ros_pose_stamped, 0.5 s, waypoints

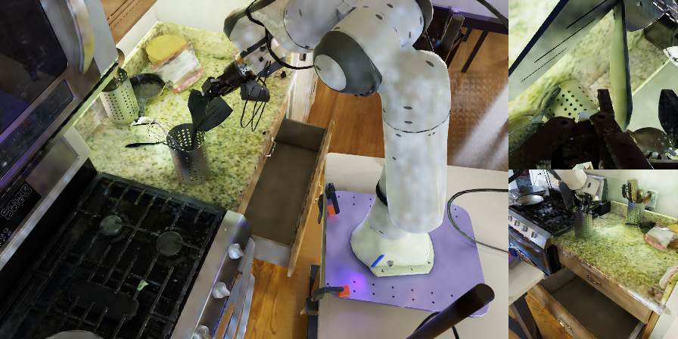R 347 543 262, -12 75 -65, -66 43 62, 37. Camera -521 274 1079, 60 8 -80, 13 -99 0
pose: {position: {x: 0.3470, y: 0.5429, z: 0.2618}, orientation: {x: -0.347, y: 0.841, z: 0.405, w: 0.093}}
gripper: {position: 0.0370}

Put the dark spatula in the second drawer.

pose: {position: {x: 0.3519, y: 0.5460, z: 0.2555}, orientation: {x: -0.352, y: 0.841, z: 0.397, w: 0.102}}
gripper: {position: 0.0364}
